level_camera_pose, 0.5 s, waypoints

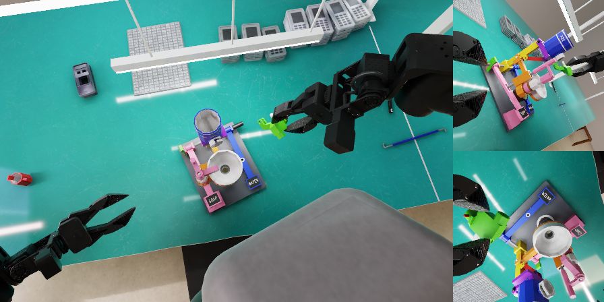R 143 632 250, -48 88 0, -84 -45 30, 40. L -267 710 53, 79 28 54, 37 48 -79, 36. Camera 861, 0 96 27, 100 0 0
R536658312452588500416455530040 L433677263579528554537548421036

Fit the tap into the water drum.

R515657293478597492420477444000 L433677263579528554538548421037
